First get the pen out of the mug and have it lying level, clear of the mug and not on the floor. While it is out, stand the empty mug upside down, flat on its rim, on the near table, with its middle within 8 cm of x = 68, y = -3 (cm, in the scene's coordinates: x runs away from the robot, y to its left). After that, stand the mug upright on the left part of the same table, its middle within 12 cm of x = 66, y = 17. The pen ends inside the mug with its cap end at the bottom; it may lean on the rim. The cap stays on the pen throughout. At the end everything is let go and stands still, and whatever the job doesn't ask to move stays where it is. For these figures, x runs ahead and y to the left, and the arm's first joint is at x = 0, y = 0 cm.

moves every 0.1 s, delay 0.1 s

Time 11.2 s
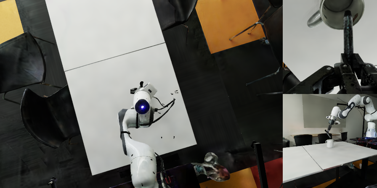C585 R499836288499595532400497506015e506728161

R523498451479510504490
R521506455481509504490
R518511455481510505490
R516514454481510505490
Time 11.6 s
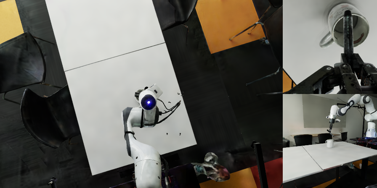C585 R506839277497599514401495514015e509725160

R513513457482510505490
R513516458482510505490
R513519457481510506490
R511517461482510506490
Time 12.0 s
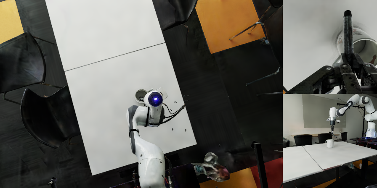C585 R511846267493600498403494523015e511726161

R511518462481510506490
R511519463481511506490
R509516467482510505490
R510519468482510505490
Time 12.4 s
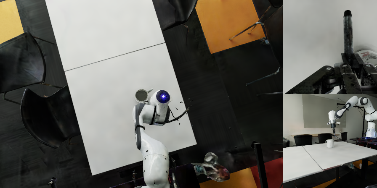C585 R515855256487597482406493533015e514730165

R510520467481511505490
R509518470482510505490
R509520471481510505490
R509522472480510505490
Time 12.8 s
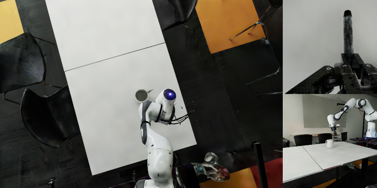C585 R519864247480593468409494541015e518736169

R507520475482510505490
R507523478483509504490
R507526479484509504490
R504520483487507503490
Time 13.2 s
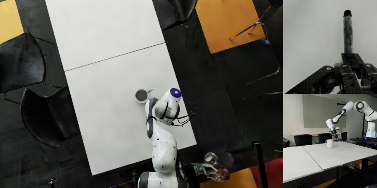C585 R522874240472585456413497549015e522745174

R503520487490505501490
R501519490493504500490
R499514493494503500490
R498510495495503499490
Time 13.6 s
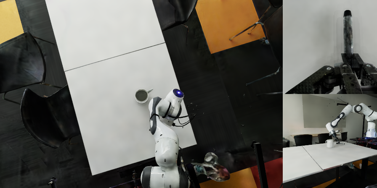C585 R523884237469582452414498552015e524753177

R499503498496502499490
R500498499497502499490
R500498498497502499490
R500498498497502499490
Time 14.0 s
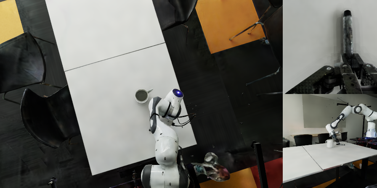C585 R523886237469582452414498552015e524756177

R500498498497502499522
R500498498497502499522
R500498497497502499522
R500496497497502499513
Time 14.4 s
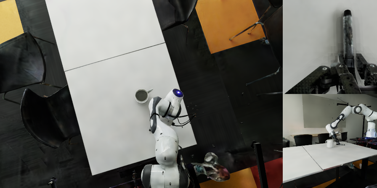C585 R523887237469581451415498552033e525756178

R499493498498502499500
R500492498
R500493498
R500493497
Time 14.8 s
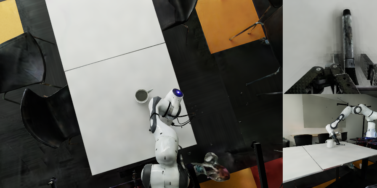C585 R523887237468581451415499553037e525757178

R501494498
R501495498
R501496498
R501496498
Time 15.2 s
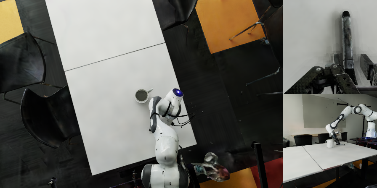C585 R522886237468581450416500554037e525756178

R501482500501502498509
R501469502503504496509
R499450511506507493509
R497436518509510490500
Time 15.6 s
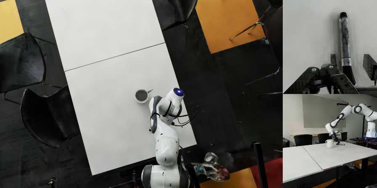C585 R523880239468582453418501557046e524751176

R493434531511512488500
R491439541513513487500
R491457543512512488500
R493474543511511489500
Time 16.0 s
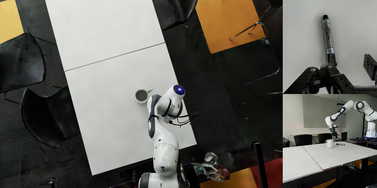C585 R521858251472590465426503567048e521740171

R496487543509510490500
R499497536507507492500
R499502541507506492500
R499507548508506491500
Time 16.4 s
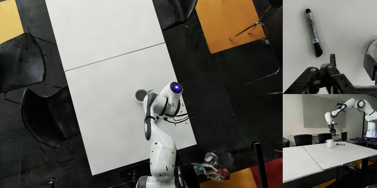C585 R519851260475593474433503574048e519738170

R499509556509507490500
R499512548508505491500
R498520548508505490500
R499525547508505490500
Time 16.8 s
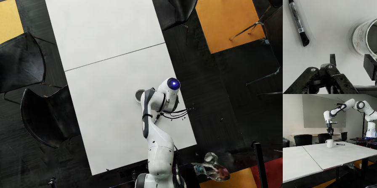C585 R518850271479596481439502579048e517743172

R499528547508505490500
R499528543507504491500
R501523534506503492500
R502523528505502493500
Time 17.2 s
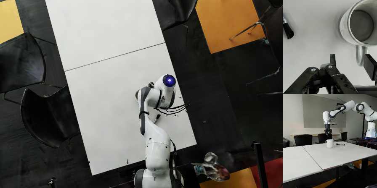C585 R517855281483598487444501583048e516750175

R502522524505501493500
R502522521505501493500
R501522519505501493500
R501521517504500494500
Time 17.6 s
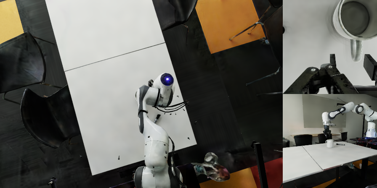C585 R517858284485598490447501585048e516755177

R501520516504500494500
R501519516504500494500
R502519516505500494500
R501516514504499494500
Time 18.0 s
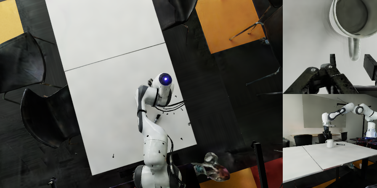C585 R517861286487599491449501586048e515757177

R501514512504499495500
R501511511503499496500
R502510510503498496500
R502510509503498496500
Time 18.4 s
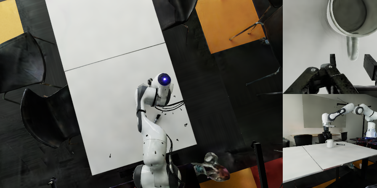C585 R517862287488599492449500586048e515759178

R502510509503498496500
R501510507502498497500
R500508505501499498500
R500504503
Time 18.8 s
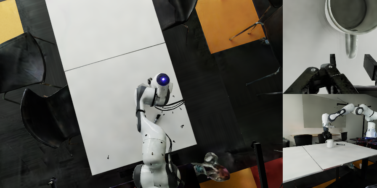C585 R517864289490599494448500585048e515760178

R501501502
R501498501
R501497500
R500498499
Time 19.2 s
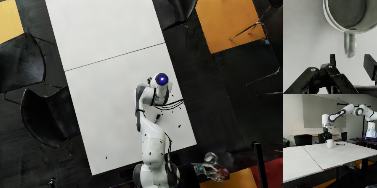C585 R517865290491599495448500585048e515762178

R500499498
R500499497
R500499497
R500499497
R500499497
R500499497
R500499497
R499499497
R499499497
R499499497
R499499497
R498499498
R498499498
R498499498
R499499499
R499498499
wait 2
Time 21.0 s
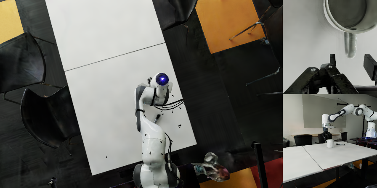C585 R517865289491599494448500585048e515762178

hold
hold
hold
hold
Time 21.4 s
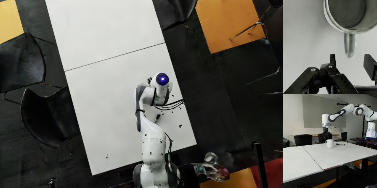C585 R517864289491599494448500585048e515761178

hold
R499508503501499499489
R499516506501499498489
R499516506501499498491
R500520508
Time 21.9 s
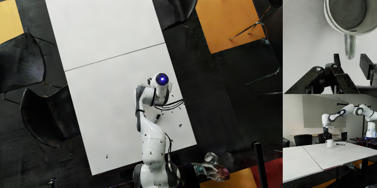C585 R516865288491599493448501585036e515762178

R501522510502499498500
R501522512503499498500
R501521514503499498500
R501519516504500498500
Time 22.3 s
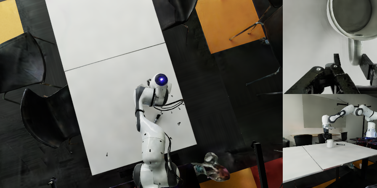C585 R516869287491599492447502585036e515764179

R501518516504500498500
R501518516504500498500
R501518515504500498500
R501516515504500498500
